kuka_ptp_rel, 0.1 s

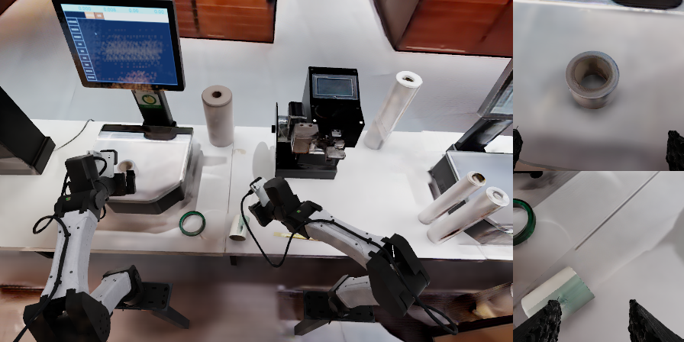R joints 44 79 47 -14 -3 0, 269 -45 164, 46 51 -73, 71 -70 -4, 45. L joints 17 57 50 -35 6 8, 296 384 249, 73 11 -68, 13 -99 -3, 94. Camera -153 -41 1000, 55 0 -83, 5 -100 3

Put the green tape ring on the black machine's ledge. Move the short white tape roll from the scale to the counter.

R: PTP_REL {A1 1.44, A2 2.71, A3 0.46, A4 2.53, A5 0.42, A6 0.17}
R: GRIP(44.9)
L: PTP_REL {A1 0.03, A2 -0.11, A3 -1.28, A4 1.77, A5 -0.08, A6 -0.23}
